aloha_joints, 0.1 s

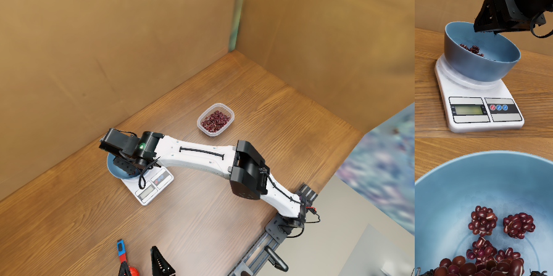R joints 32 134 123 -44 7 10, 524 50 140, 57 21 -80, 35 -94 0, 39. L joints -7 1 1 -4 14 -19, 232 177 181, 93 -36 -9, -31 -88 35, 89. Camera 152 25 766, 33 -33 -88, -68 -73 1
[-0.123, 0.025, 0.020, -0.078, 0.249, -0.338, 1.00, 0.559, 2.337, 2.147, -0.760, 0.114, 0.178, 0.44]

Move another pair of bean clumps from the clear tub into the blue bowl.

[-0.123, 0.025, 0.020, -0.078, 0.249, -0.338, 1.00, 0.558, 2.415, 2.144, -0.731, 0.125, 0.203, 0.41]
